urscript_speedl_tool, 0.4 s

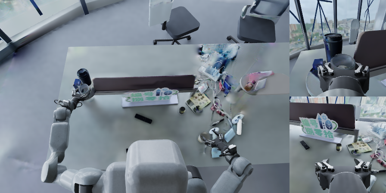R 449 1177 291, -32 59 74, 92 0 39, 89. L -447 1174 634, 27 35 90, 96 -1 -28, 84. Camera 1394, 1 90 44, 100 -1 0

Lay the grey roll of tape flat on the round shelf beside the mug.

speedl(in_tool([0.000, 0.000, 0.000, 0.00, 0.00, 0.00]), a=5) # right
rq_move(0) # right
speedl(in_tool([-0.059, -0.003, 0.043, 0.00, 0.00, 0.00]), a=5) # left
rq_move(76) # left
